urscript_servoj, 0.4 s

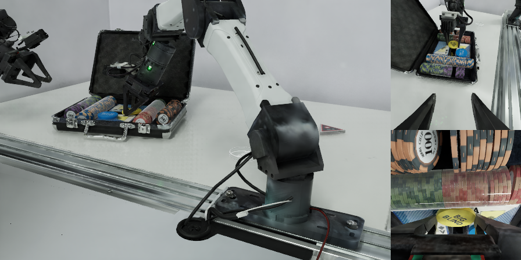R joints 53 146 128 -54 -23 -47, 289 88 45, -13 47 -87, -97 -24 2, 50. L joints 8 51 23 -37 52 60, 187 293 113, 34 -75 -57, -91 -42 0, 61. Camera -497 -514 318, 84 44 -32, 47 -88 1
servoj([0.9221, 2.5550, 2.2379, -0.9345, -0.3962, -0.8251]) # right
rq_move(122) # right
servoj([0.1310, 0.8917, 0.3954, -0.6450, 0.9070, 1.0418]) # left
rq_move(90) # left

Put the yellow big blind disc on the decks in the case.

servoj([0.9194, 2.5401, 2.2576, -0.9376, -0.4139, -0.8486]) # right
rq_move(136) # right
rq_move(89) # left
